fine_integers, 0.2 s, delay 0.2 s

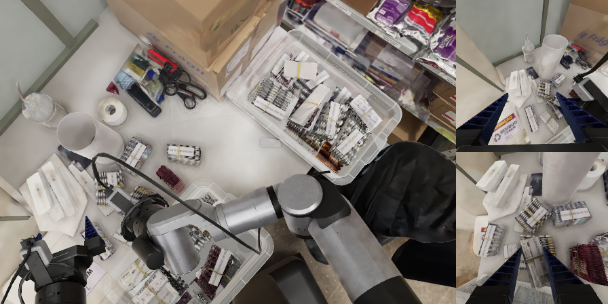R 421 140 75, 47 35 -81, 44 -89 -13, 47. L 431 259 239, 81 -10 -57, -13 -99 -1, 103. Camera 303 -71 1105, 13 -7 -99, -46 -89 0
42126,13964,7522,-27038,-5692,-8209,4745,43082,25922,23866,27347,-1896,14235,10340

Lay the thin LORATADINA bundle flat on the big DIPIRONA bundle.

42182,14031,5675,-26982,-5581,-8185,6038,43076,25929,23864,27350,-1898,14234,10340
